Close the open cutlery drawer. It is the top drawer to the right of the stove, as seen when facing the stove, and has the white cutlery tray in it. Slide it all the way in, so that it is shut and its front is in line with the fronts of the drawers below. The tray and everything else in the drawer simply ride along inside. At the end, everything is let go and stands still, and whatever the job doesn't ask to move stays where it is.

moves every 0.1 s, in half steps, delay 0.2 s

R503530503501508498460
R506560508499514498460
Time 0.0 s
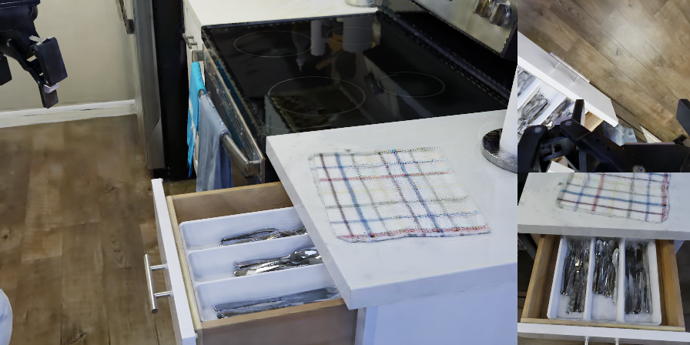C530 R422591455497598518417487555087e397524325

R510586511499522496460
R511600513497526495460
R515604512498528493460
R514576510499522496460
R516574510499522496460
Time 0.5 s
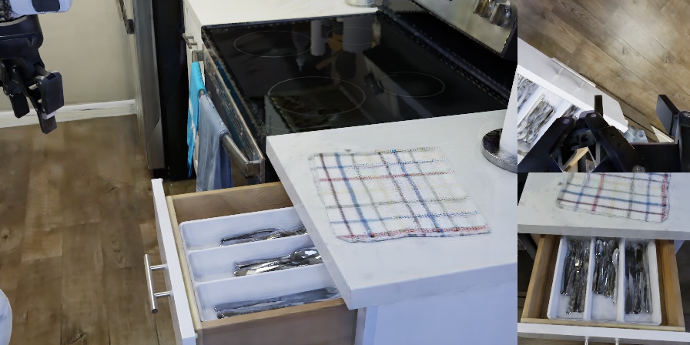C530 R423602456500598517422489562050e397523328

R517576513501524496465
R519588513502526494475
R514572510501522496484
R516576510499522496494
R517578513499524496500
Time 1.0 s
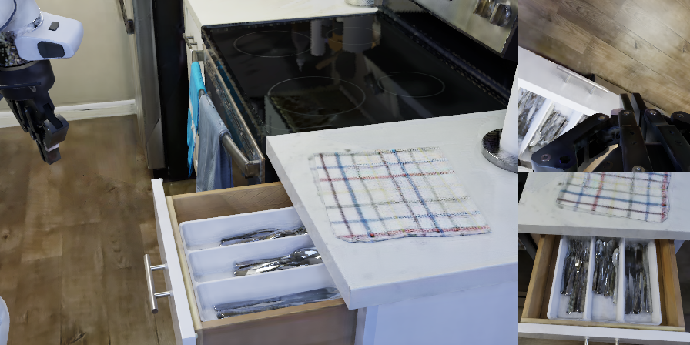C530 R425617458505599516430492571003e396521335

R521588516500526494500
R520572511499522496500
R522574512499522496500
R527578514500522494500
R531588516498524491500
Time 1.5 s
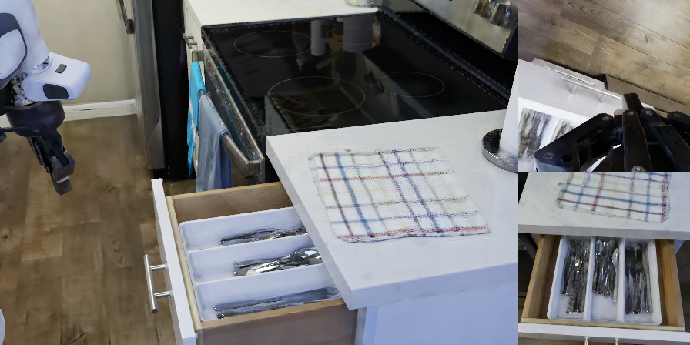C530 R427632459508599515439493579000e397518345

R524572512498520493500
R525574515497520495500
R528578518499522496500
R534586521500524494500
R524568519499520498500
